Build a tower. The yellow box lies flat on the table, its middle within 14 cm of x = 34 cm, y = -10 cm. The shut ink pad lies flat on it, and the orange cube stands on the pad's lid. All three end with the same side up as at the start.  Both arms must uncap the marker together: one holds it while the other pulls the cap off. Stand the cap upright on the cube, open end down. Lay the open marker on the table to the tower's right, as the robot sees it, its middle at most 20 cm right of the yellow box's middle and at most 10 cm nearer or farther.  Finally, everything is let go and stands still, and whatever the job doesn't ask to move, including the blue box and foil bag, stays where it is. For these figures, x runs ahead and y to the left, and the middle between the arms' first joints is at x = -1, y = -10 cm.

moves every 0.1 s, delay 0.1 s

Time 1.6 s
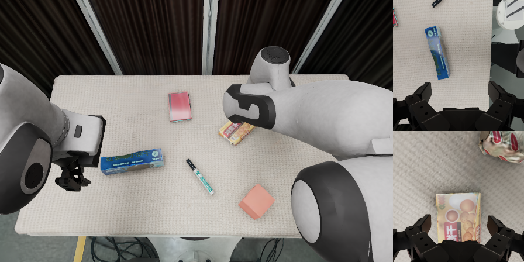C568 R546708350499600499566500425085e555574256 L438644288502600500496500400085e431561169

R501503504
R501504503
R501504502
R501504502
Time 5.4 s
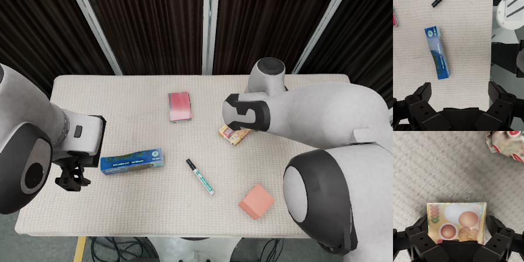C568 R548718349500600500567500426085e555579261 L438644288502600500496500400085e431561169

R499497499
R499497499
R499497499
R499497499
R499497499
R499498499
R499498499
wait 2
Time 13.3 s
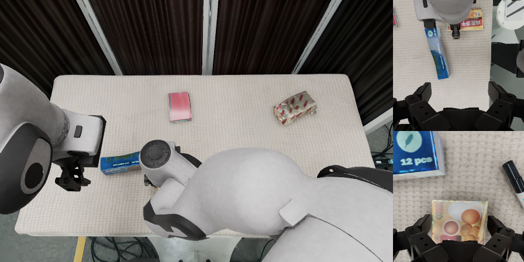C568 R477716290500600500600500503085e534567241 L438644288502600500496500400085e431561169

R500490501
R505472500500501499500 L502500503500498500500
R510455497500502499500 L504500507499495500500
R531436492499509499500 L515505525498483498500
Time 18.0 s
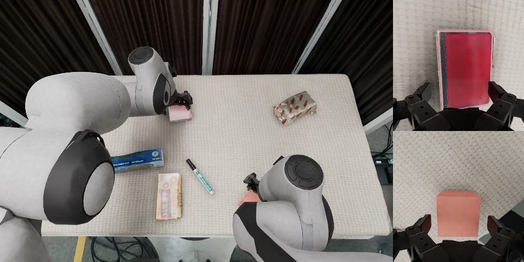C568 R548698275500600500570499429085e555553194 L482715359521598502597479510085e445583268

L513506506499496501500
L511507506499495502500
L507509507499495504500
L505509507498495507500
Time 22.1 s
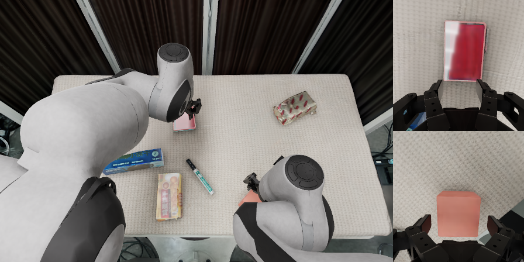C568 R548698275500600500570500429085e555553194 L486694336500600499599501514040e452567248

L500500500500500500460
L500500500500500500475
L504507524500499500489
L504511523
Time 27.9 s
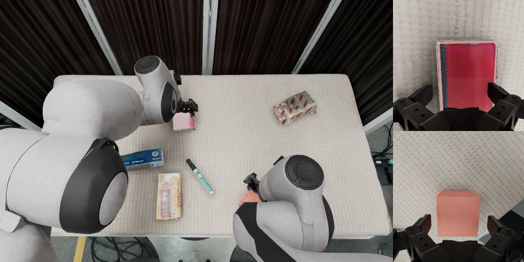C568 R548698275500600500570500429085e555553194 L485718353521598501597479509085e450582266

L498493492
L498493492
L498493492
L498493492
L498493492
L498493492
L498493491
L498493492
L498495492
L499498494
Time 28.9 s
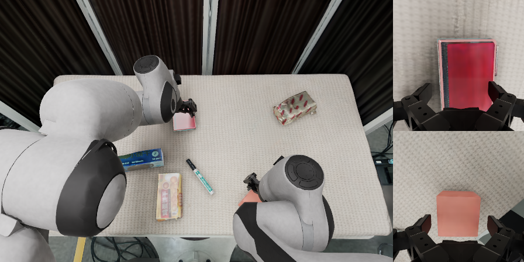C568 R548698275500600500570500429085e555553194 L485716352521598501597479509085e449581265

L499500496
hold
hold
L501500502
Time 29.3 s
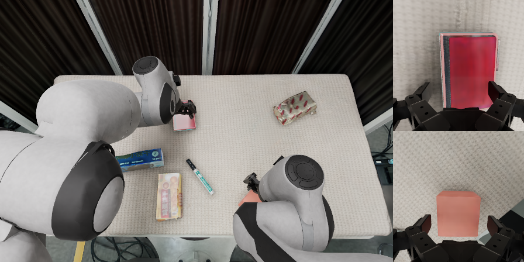C568 R548698275500600500570500429085e555553194 L484716350521598500597479509085e449580264

L501500502
L501500502
L501500502
L501500502
L501500502
L501500502
L501500502
L504501502
L507501503
L513502504500499500500
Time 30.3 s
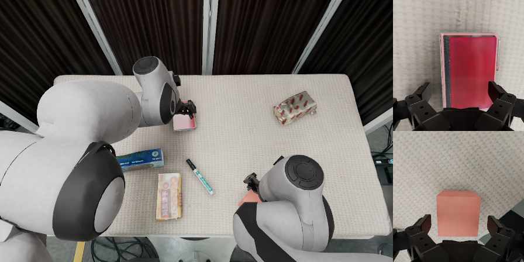C568 R548698275500600500570500429085e555553194 L485716350520598500597480510085e450580264

L518503505
L517503506500498500500
L514504508
L510504510500498503500
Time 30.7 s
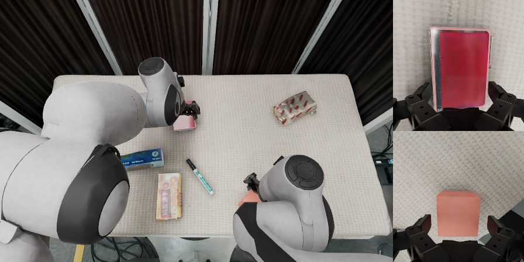C568 R548698275500600500570500429085e555553194 L489716349520598500597480511085e452580264

L507505512500497505500
L506506513500497508500
L506507512499498510500
L506507512499499512500
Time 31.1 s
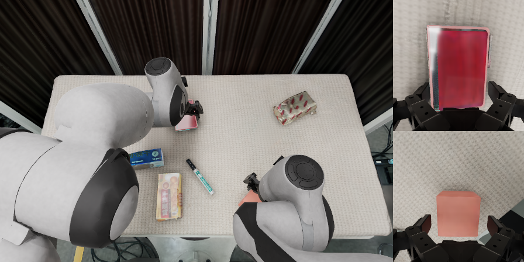C568 R548698275500600500570500429085e555553194 L491717349515599500597485517085e456581263

L505507513499500513500
L504507513499500512500
L502507513499501512500
L500504513500501509500
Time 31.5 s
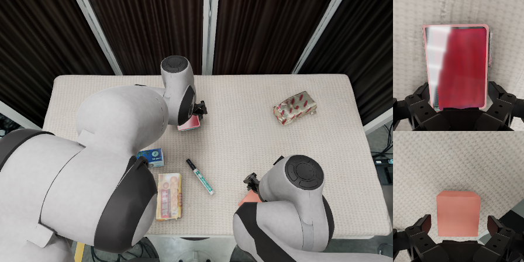C568 R548698275500600500570500429085e555553194 L493718349505600498598495519085e461583263

L498501513501502507500
L497500512501502504500
L496500511501502503500
L496501510500502503500
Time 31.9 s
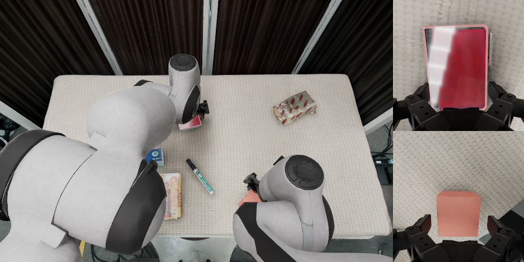C568 R548698275500600500570500429085e555553194 L493717350502600498598498519085e463584262

L497501509500502503500
L497502509500502503500
L497502509501502503500
L498502508
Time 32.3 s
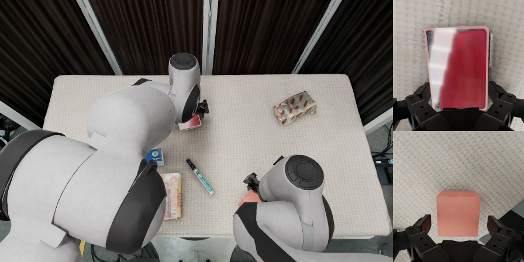C568 R548698275500600500570500429085e555553194 L493717351501600498598500519085e463584263

L498503506
L499503504
L499502502
hold
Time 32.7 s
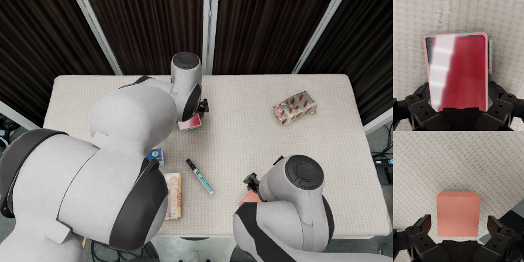C568 R548698275500600500570500429085e555553194 L492718353499600498598501518085e463585263

hold
L500498499
L501498498
L501498498
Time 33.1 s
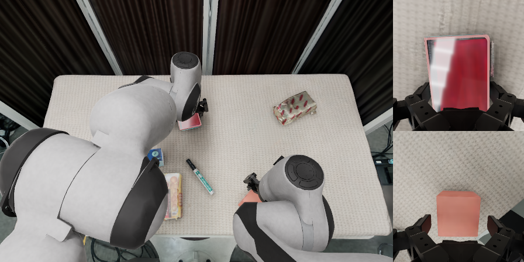C568 R548698275500600500570500429085e555553194 L492718353499600498598501518085e463586264

L502498498
L501498498
L501498498
L500498499
L500498499
L499498499
L498493498501499496500
L496487498501499493500
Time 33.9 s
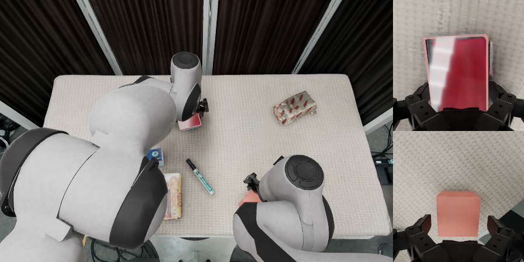C568 R548698275500600500570500429085e555553194 L492717353500600499598500518085e461584264

L493479496503498486500
L489472493504497480500
L489483491504497482500
L489495488503498487500
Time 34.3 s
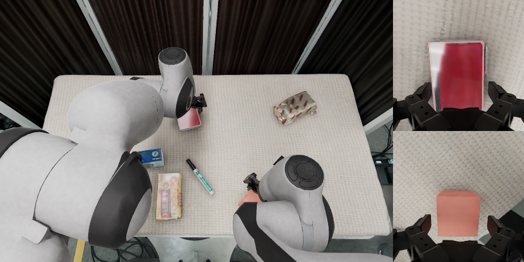C568 R548698275500600500570500429085e555553194 L491712355514599501597486520085e457582263

L494508489502499493500
L502516490501500496500
L505517492501500497500
L506516496501500497500
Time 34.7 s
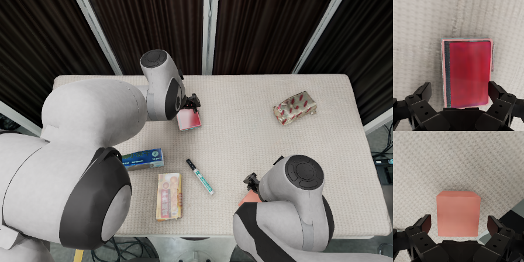C568 R548698275500600500570500429085e555553194 L488712352517598501596483521085e452579263

L504513498502500497500
L502511499
L501509500
L500508499
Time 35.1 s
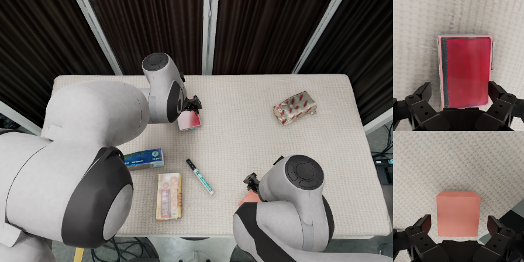C568 R548698275500600500570500429085e555553194 L489713352518598502596482521085e452580263

L500508499
L500508499
L500506499
L501503500
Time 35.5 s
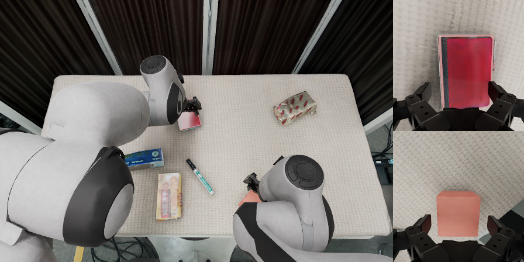C568 R548698275500600500570500429085e555553194 L489715352520598503596480521085e453580264

L501500500
L501499501
L501498500
L501498500
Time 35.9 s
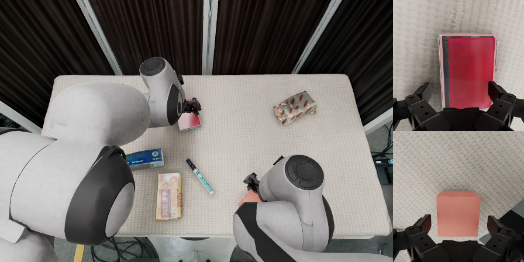C568 R548698275500600500570500429085e555553194 L489716352520598503596480521085e453581264

L501498500
hold
hold
L499498501
L499498501
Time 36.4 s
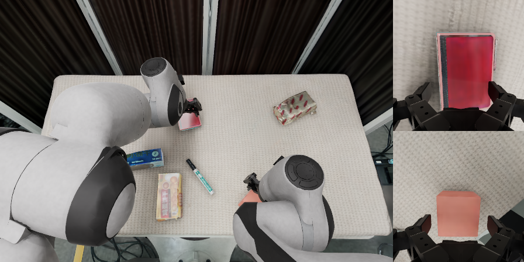C568 R548698275500600500570500429085e555553194 L489716351520598503596480521085e453581264

hold
hold
hold
hold
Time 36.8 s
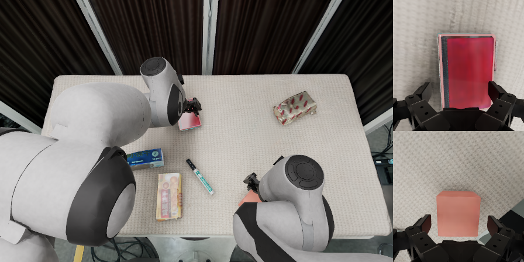C568 R548698275500600500570500429085e555553194 L489716352520598503596480521085e453580264

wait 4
L503502500
L506503500499499500500
L511504501499498500500
L515505503499497500500
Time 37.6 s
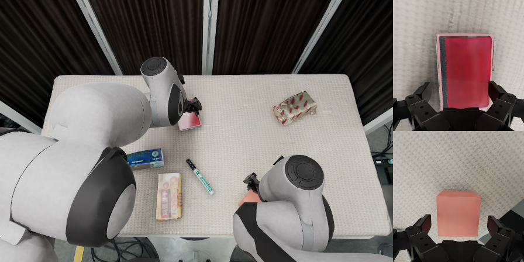C568 R548698275500600500570500429085e555553194 L491715351520598503596480521085e454580263

L514506505499497501500
L511507506499497501500
L508509507498496504500
L505510507498496506500
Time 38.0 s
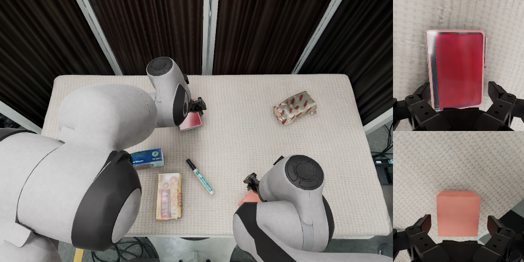C568 R548698275500600500570500429085e555553194 L494715351519598503595481524085e457581263

L504511507497496509500
L504512508497497511500
L503513508497497513500
L503513509497497514500
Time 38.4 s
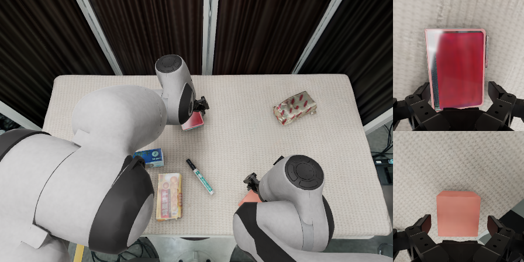C568 R548698275500600500570500429085e555553194 L496715352513599501595487528085e460582262

L501513509497498513500
L499512509498499512500
L497509509499500509500
L495506508500500507500
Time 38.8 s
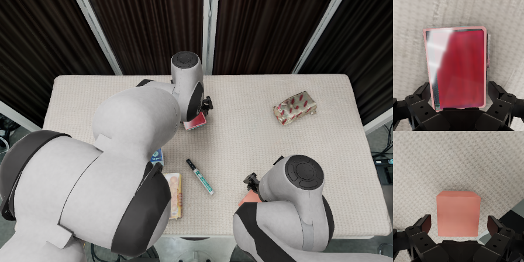C568 R548698275500600500570500429085e555553194 L498716352504600498595497530085e465585262

L493505507500500505500
L493504506500501505500
L493505505500501505500
L494505505500501504500
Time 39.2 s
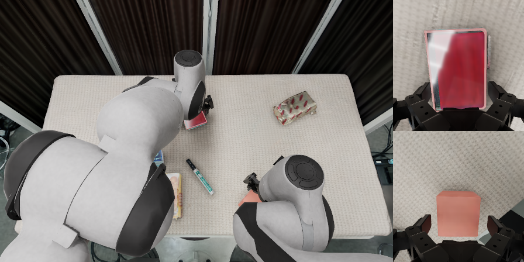C568 R548698275500600500570500429085e555553194 L497716353503600498595498530085e466585262

L494506504500500504500
L494506504500500504500
L494506504500500504500
L494506504500501504500
L495506504500501504500
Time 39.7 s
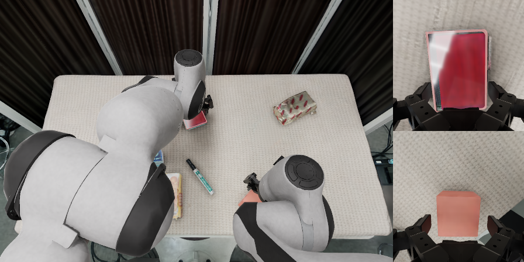C568 R548698275500600500570500429085e555553194 L497716353502600498595499530085e466586262

L497506504
L498504503
L499503502
L499502501
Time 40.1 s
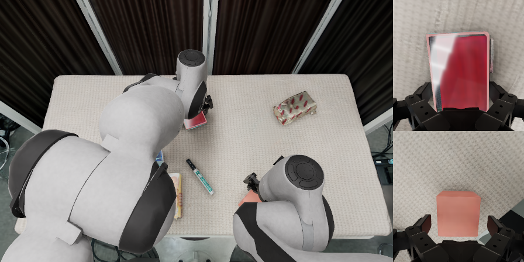C568 R548698275500600500570500429085e555553194 L496717354499600498596501530085e466587263

hold
hold
L500498500
L500497500
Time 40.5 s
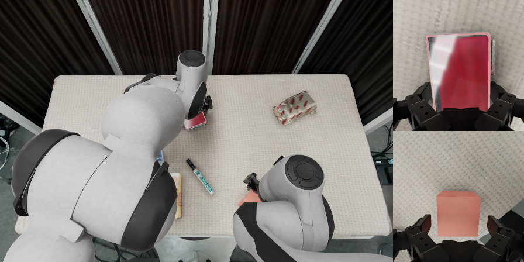C568 R548698275500600500570500429085e555553194 L496718354499600498596502530085e466587263

L500498500
L500498499
L501498499
L501498499
L501498499
L501498498500500499460
L501497498500500499460
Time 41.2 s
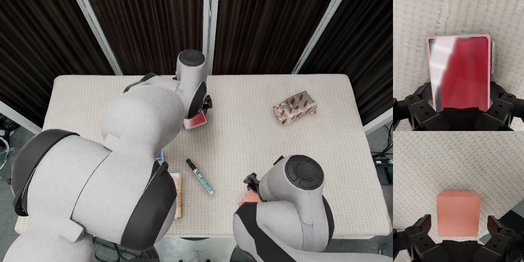C568 R548698275500600500570500429085e555553194 L496717354499600498595502530081e466587263

L501497498500500499460
L500500497500500499460
L499497493499500500460
L498493489500501500460
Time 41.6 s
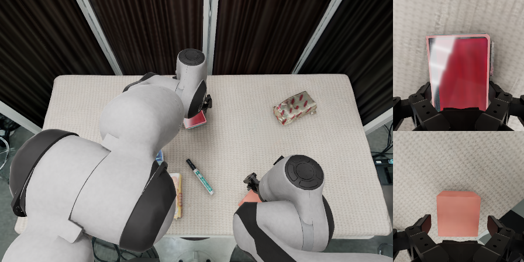C568 R548698275500600500570500429085e555553194 L496717354499600498595501530078e466586263

L492474470500503500490
L487456451500505500490
L482440428500507499490
L478430410500509499490
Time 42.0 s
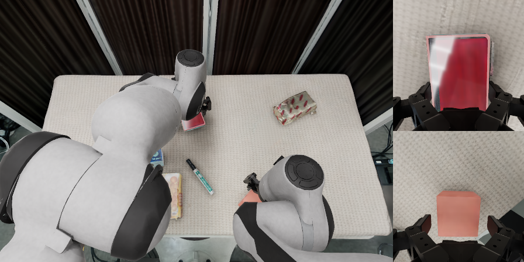C568 R548698275500600500570500429085e555553194 L494710347498600498596502527078e462579256

L475440398501510499490
L472454392501510499490
L471474391501510498490
L471488394501510498490
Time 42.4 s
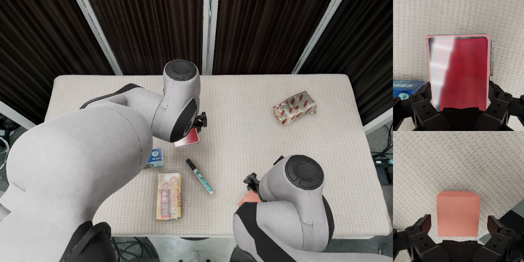C568 R548698275500600500570500429085e555553194 L487694317498600497599502516078e450561235

L472496398501509498490
L474498402501509498490
L478496414502508498490
L483494424502507497490
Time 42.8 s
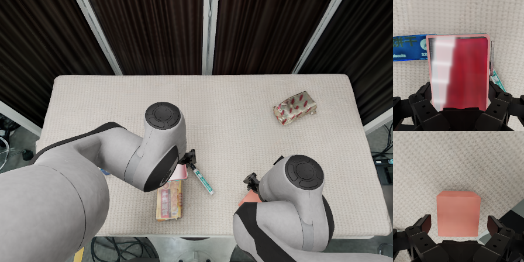C568 R548698275500600500570500429085e555553194 L479695290497600496600503507078e439554218

L489493445503504497490
L494494463503503497490
L497503480502501498490
L500513490
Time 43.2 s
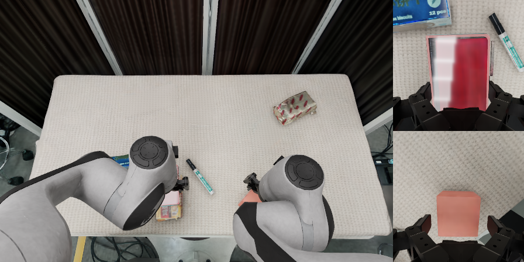C568 R548698275500600500570500429085e555553194 L476694279498600497600502503078e433553210

L501527495
L501538497
L501538497
L501534497
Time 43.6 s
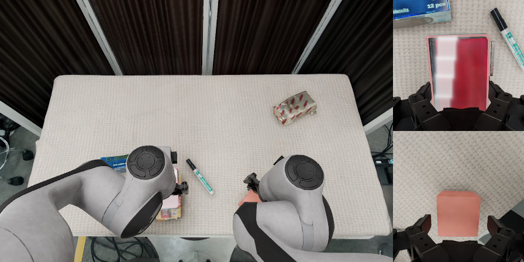C568 R548698275500600500570500429085e555553194 L475701278499600499600501503078e435553213

L502523498
L504513499
L505506501
L506502502
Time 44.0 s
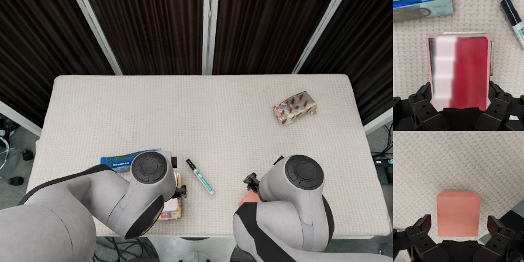C568 R548698275500600500570500429085e555553194 L475705278498600498600502503078e439554218

L505502502
L503502501
L501502502
L499502502
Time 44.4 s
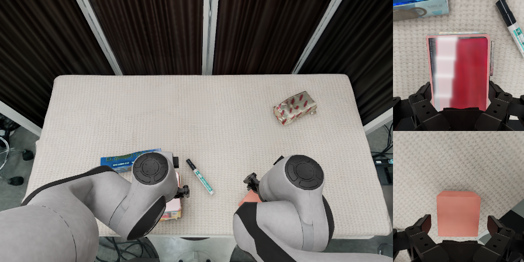C568 R548698275500600500570500429085e555553194 L476705278499600498600501504078e439554218

L498502502
L499502501
hold
hold
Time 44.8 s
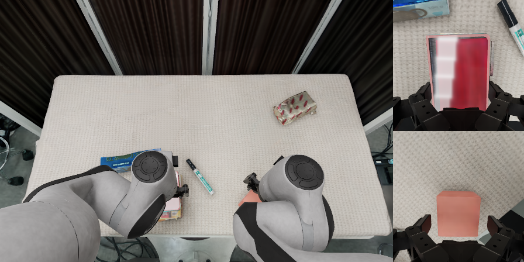C568 R548698275500600500570500429085e555553194 L476706278499600498600501504078e440554219

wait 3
R499503500 L500501501
R498507500 L499503503
R498516500 L499509503
R498525500 L499515503
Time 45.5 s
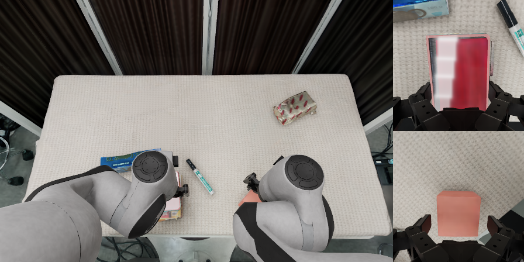C568 R548698275500600500570500429085e555553196 L476706279500600498600500504078e441554220

R499530500 L498517502
R499533498 L499517501
R500528498 L499512501
R500521498 L501506501
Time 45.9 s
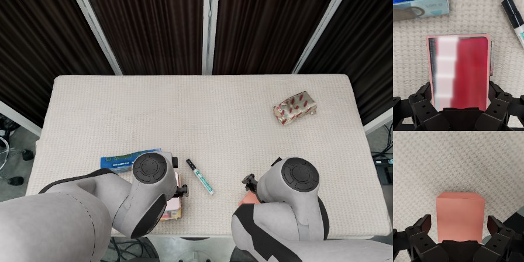C568 R548704274500600500570500429085e555553202 L475711279499600498600501504078e444555223

R501513500 L501502501
R501508502
R501506503
R501506503
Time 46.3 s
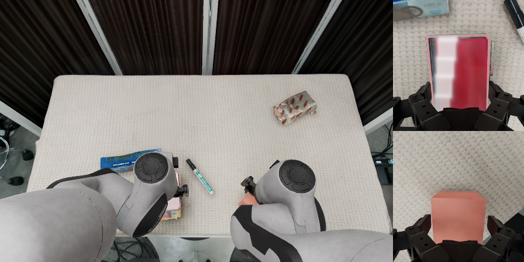C568 R548705274500600499570500429085e555553206 L476711279499600498600501504078e445556225

R501506502 L501499499500500499514
R502506501 L501499499500500499507
R502504500500500500460 L501499499500500500507
R502501501500500500460
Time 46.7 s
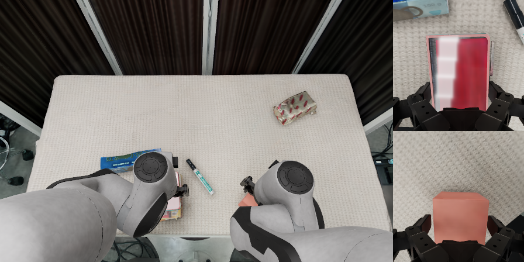C568 R548707274500600500570500429074e555553208 L476711279500600498600501504085e445556225

R502499501500500500460 L501495499
R501498501500500500460 L501492499
R501498500500500500460 L501487499501500500500
R501498500500500500460 L501482499
